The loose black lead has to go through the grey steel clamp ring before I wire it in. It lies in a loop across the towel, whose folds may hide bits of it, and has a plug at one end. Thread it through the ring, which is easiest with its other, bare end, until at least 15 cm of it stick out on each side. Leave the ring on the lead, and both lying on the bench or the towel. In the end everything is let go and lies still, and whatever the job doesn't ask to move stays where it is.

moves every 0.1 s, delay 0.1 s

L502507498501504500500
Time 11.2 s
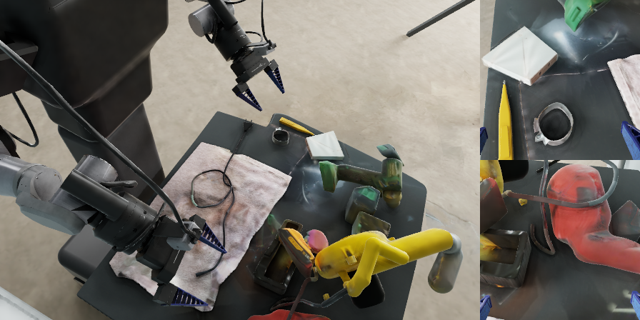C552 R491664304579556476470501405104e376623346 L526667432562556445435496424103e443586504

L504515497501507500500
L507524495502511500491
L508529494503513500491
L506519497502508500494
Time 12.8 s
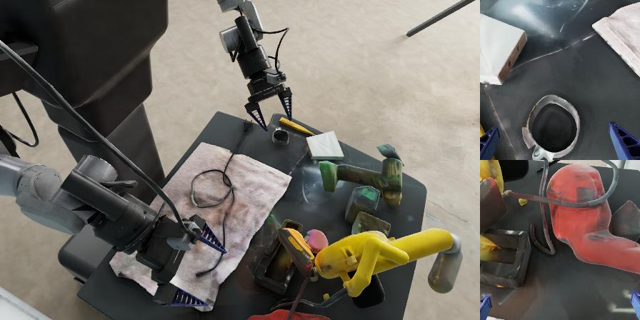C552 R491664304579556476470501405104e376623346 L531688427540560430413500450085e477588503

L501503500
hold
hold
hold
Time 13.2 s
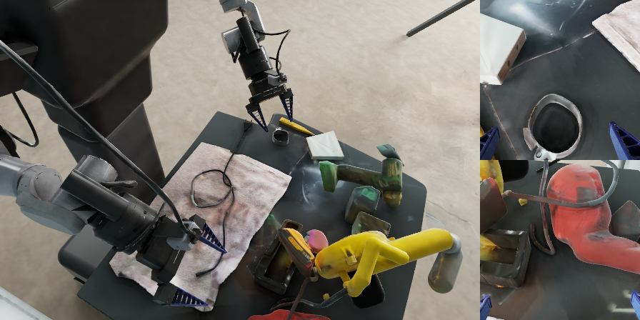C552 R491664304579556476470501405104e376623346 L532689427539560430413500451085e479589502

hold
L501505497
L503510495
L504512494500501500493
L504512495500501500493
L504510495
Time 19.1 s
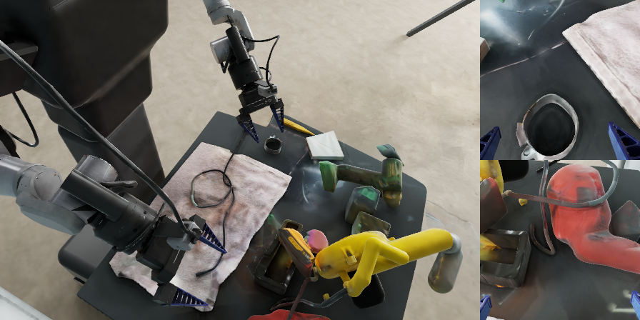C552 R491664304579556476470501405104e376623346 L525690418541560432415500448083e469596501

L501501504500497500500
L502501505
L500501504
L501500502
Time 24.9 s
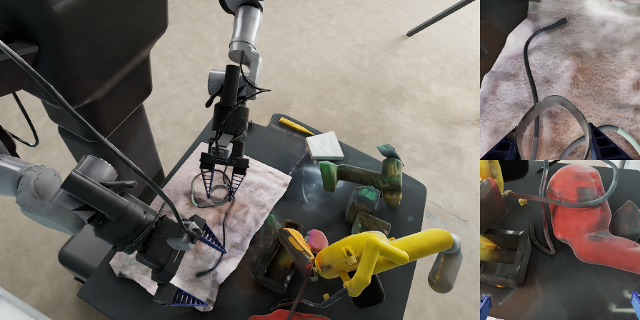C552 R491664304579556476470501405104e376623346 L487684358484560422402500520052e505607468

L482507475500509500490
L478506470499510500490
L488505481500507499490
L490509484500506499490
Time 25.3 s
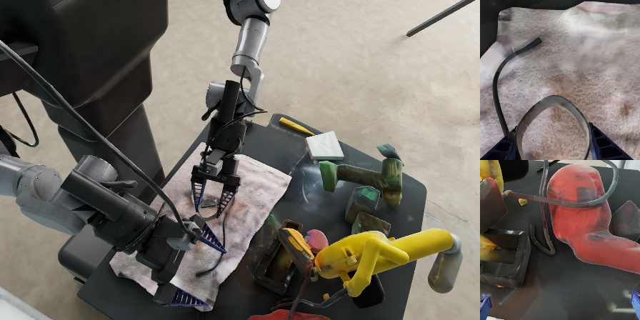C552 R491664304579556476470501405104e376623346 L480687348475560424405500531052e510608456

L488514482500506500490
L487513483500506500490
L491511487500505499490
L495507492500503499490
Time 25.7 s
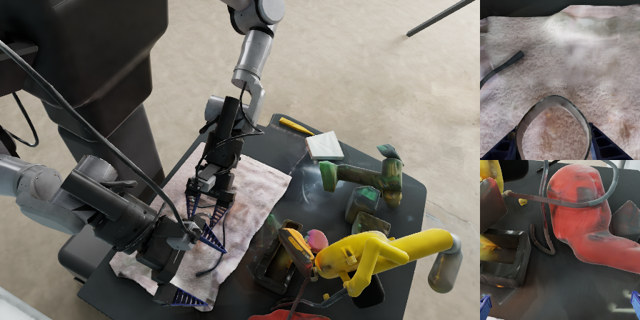C552 R491664304579556476470501405104e376623346 L476692342469560426408500539052e512608446

L496507494500502500490
L496508494500502500490
L497507495
L498506496500502499490
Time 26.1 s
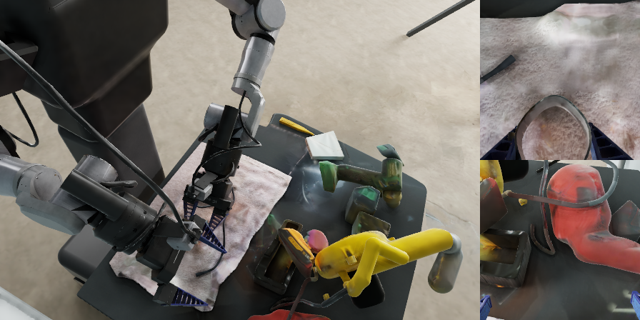C552 R491664304579556476470501405104e376623346 L474695340467560427409500541052e512608440

L497505497
L498503497
L498504498
L498504497500501501490
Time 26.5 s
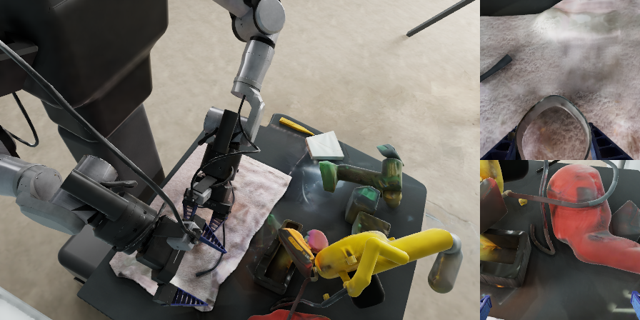C552 R491664304579556476470501405104e376623346 L474696339467560428409500542052e512608437

L498504497e502497489
L499503497500502499490
L498502499
hold
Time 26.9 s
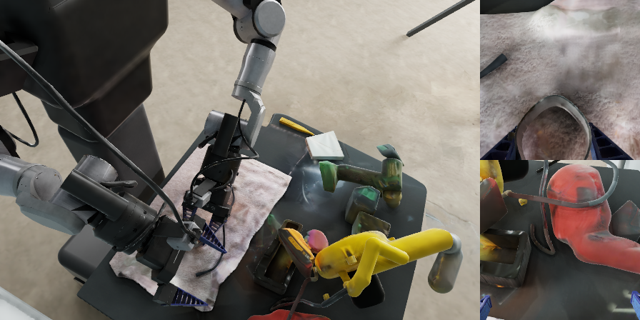C552 R491664304579556476470501405104e376623346 L473698338465561428410500544052e512608435

hold
hold
hold
L499499499499500500519
L500500500500500500519
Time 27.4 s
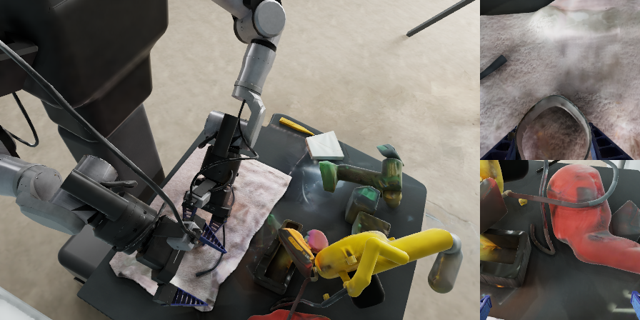C552 R491664304579556476470501405104e376623346 L473698338465560428410500544053e512608434

L500500500500500500515
hold
hold
hold
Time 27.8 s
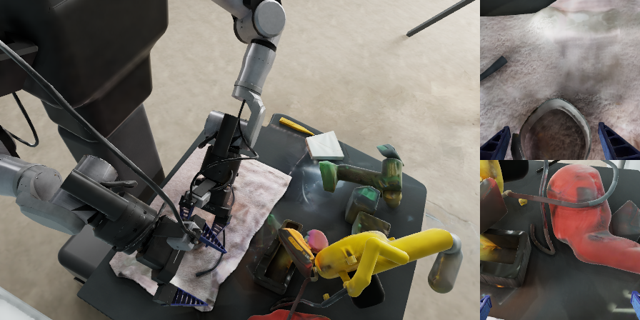C552 R491664304579556476470501405104e374622347 L473698338465560428410500544068e513607436

hold
R491504509500499500500 L506490509501499500500
R482508518500497500500 L512481517
R477513524500496500495e469479500 L516481521502499499485
R478514526500496499495e470478498 L517484522503498498485
R478517528500495500500 L519485522503498498491
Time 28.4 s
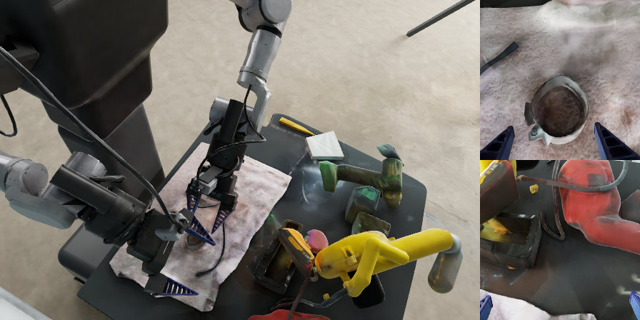C552 R483667312581555479475500403100e367616348 L479691346468564430409500542055e516603443

R486512517 L510492513
R488513517500498501494 L511496513503499499482
R487516523499496499494 L515498519504498499482
R482522529501496500500e487486503 L521498523505497498491
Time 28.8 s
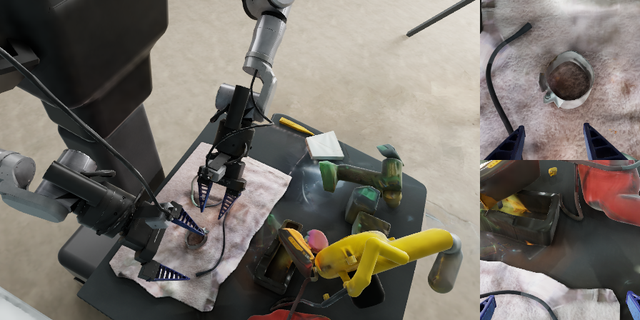C552 R478673320583554483479500402094e361611350 L485689353471567432408500539038e519598449

R488514518 L512498514503499499500
R492514519500497501500 L510499511502499499493
R492517523499496499500 L512501514502499499493
R490521526500496500500 L513502516503498499500
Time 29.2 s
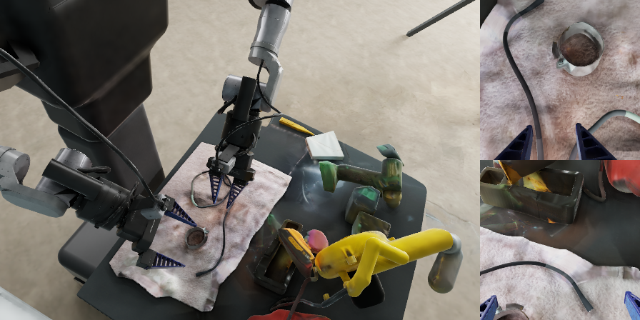C552 R474679329584553486484500401094e358608351 L491689360473570434407500537031e520593453

R492516520 L510501512
R495512515501498500493 L508501509502499499494
R497510513501498500493 L507501508502500499494
R497509511 L505500506
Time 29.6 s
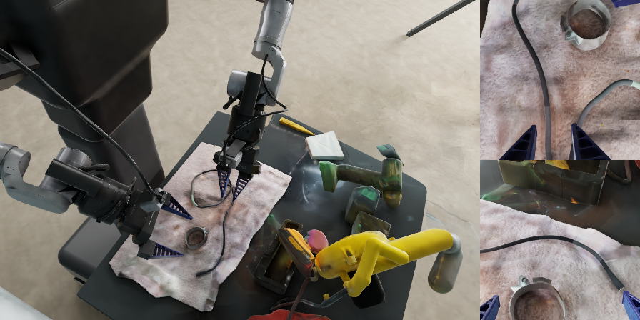C552 R471684335584554489487501401088e358607353 L494689364475572436407500536026e521590455

R498507510 L505500505
R498506508500499500500 L505501505501499500500
R499505506 L504501504e498502506
R499504505 L503501503e498503506
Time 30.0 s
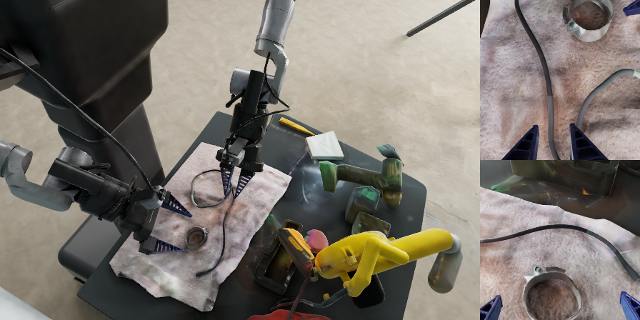C552 R471687338584553490488501401088e359607354 L495690366475573436407500536026e522589455

R499504505 L502501502
R499504505500499500500 L503500502
R499504505 L503500503501499499500
R499503504 L503500503
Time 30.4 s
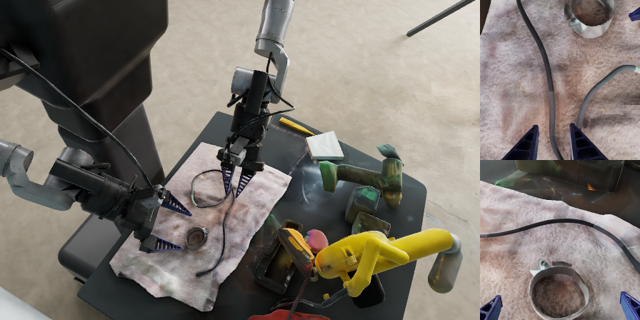C552 R470688340584553491489501401088e359608354 L496690366476574437407500535026e521590456

R500501503
hold
hold
hold
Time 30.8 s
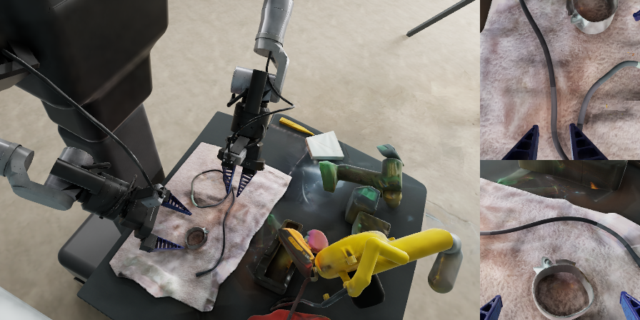C552 R470688341584553491489500401088e359608354 L496690367476574437406500535026e521590457

hold
R501502500500499500495 L500501499
R502503500500499499495 L500502498
R502504499 L499502498
R502504500 L499502498
R502504499 L499502498
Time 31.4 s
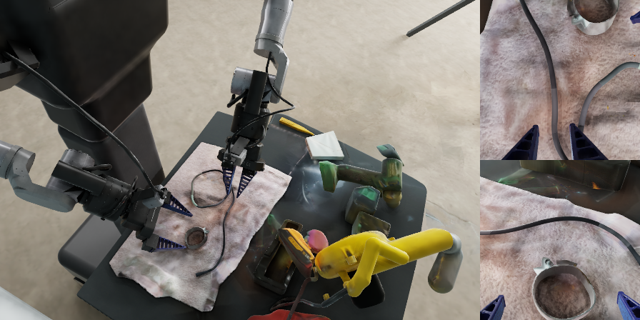C552 R471690340585553492490500400084e360609353 L496690366476574437406500535026e521591457

R503504499 L499503498
R503504499 L499503498
R503504499 L499503498
R503504499 L499503498
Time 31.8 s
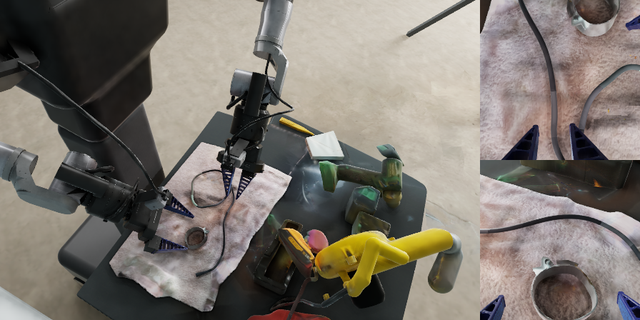C552 R472691340584553492490500400084e361610353 L496691365476574436406500535026e521591456

R503503499 L499503498
R503503498 L499503498
R503504498 L500502498500501500500
R504504498 L499503498
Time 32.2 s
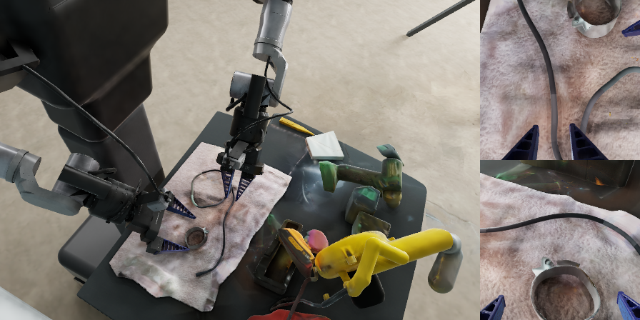C552 R473693340585553492490500400084e362611353 L496692365476573437406500535026e520592455

R503504498 L500503498
R503504497 L499503498
R503503497 L499503499
R503503498 L499503499501500500495
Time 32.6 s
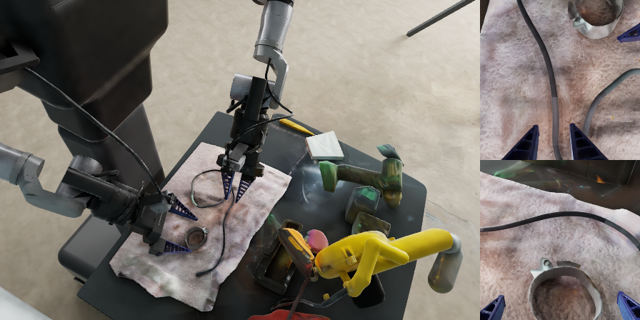C552 R474694340585553492490500400084e363613352 L496693364476573437407500536026e521592454

R503504498 L499503499501500500495
R503504498 L499503498
R503504498 L499504498
R503504498 L499504498
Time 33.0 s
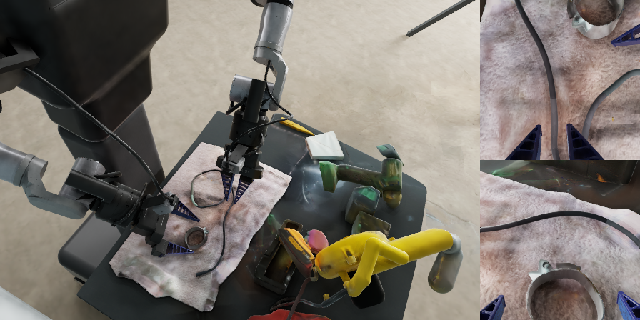C552 R475696340585553492490500400084e365614352 L495694363476574437407500536021e520593453

R503504497 L500503499
R503504497 L500504499
R502504498 L499505500
R502504498 L499505500
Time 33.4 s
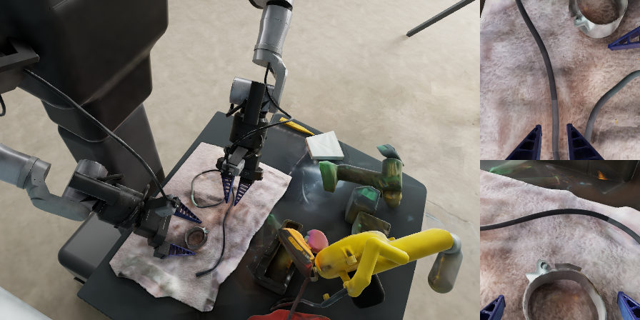C552 R476698340585553492490500400084e366615352 L495695363476574437407500535021e520594452

R503504498 L499506501
R502503498 L499505501
R501501498 L499505500
R500501498 L499505500
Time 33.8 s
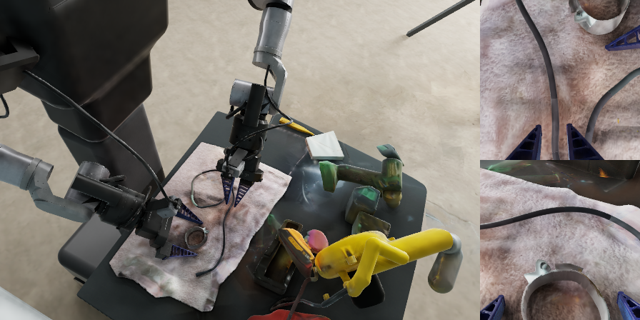C552 R477699340585553492490500400084e367616352 L495697363476574437406500535021e520595451

L499505501e497505501
L499505501e497506501
L499505500
L500505499
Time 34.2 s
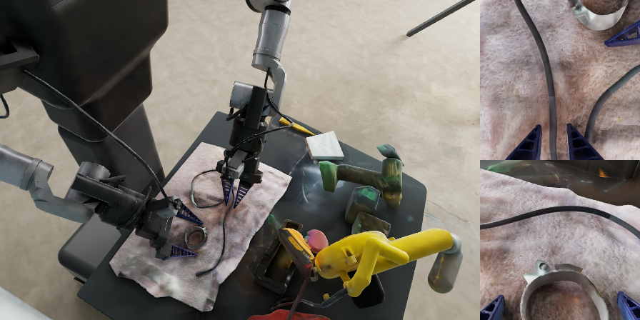C552 R477699340585553492490500400084e367616352 L495698363476574437407500535021e519596451

L500506501
R500500500 L500500500
R500500500 L500500500500500500500
hold
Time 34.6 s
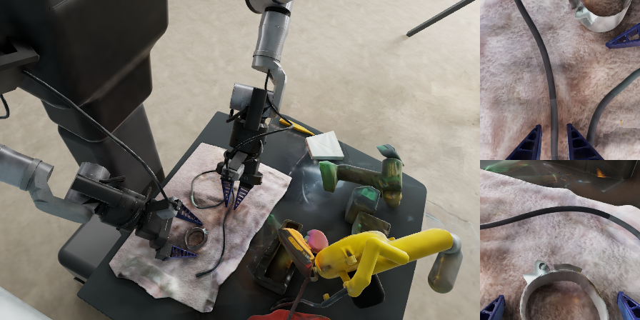C552 R477699339585553492490500401083e367616352 L495698362476573436406500535021e519596450

L500502501
hold
hold
R500500500500500500460 L500501501500500500478
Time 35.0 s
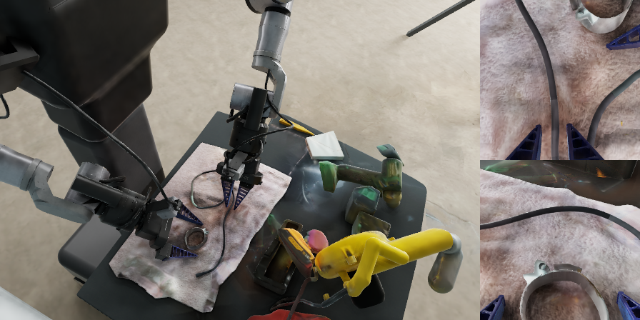C552 R477699339585553492490500401083e367616352 L495698362476573436406500535021e519596450

R500500500500500500460 L500501501500500500478
R500500500500500500460 L500501501500500500491
R500500500500500500460
R500500500500500500460
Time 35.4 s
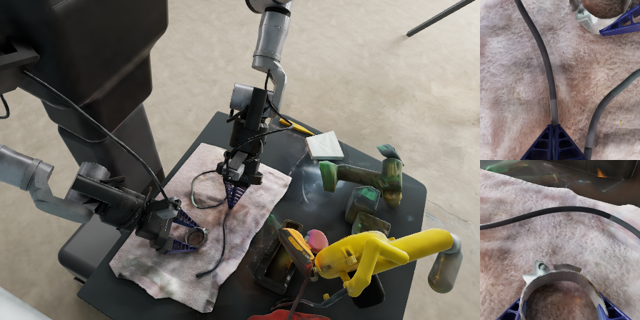C552 R477699339585553492490501401052e367616352 L495698362476573436406500535004e519596450

R500500500500500500460
R498495499503502500490 L500498501
R496490498507505500490 L500496501
R495484497511508499490 L500493500
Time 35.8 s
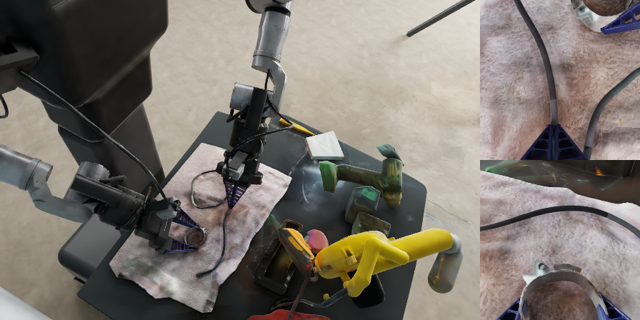C552 R476697339584554492486506401052e365615352 L495698363476573437406500535004e519596451

R495481496513509499490 L500489498
R494483495514510499490 L500488497
R494485494514510498490 L500488498
R494491493513510499490 L500488499
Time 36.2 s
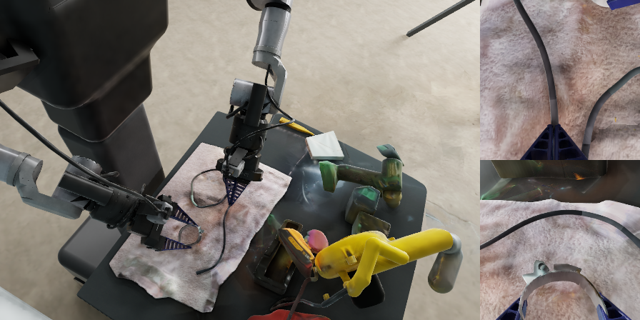C552 R473691338584554491472527408052e362611352 L495695363476574437406500535004e519595453

R494494493513510499490 L500488499
R494495493514510499490 L499488498
R493496492514510499490 L500488498
R494496492513510499490 L500489499
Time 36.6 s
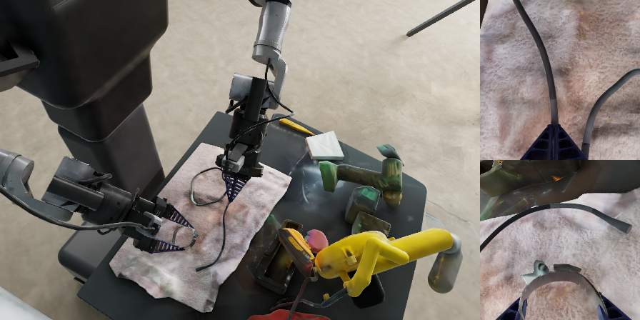C552 R471689335582556490459545421052e359609350 L495691363476573437406499535004e520593455

R494497493513510499490 L501489499
R495497493513510498490 L501489499
R495497492513510498490 L501489499
R496497492513511499490 L501489499
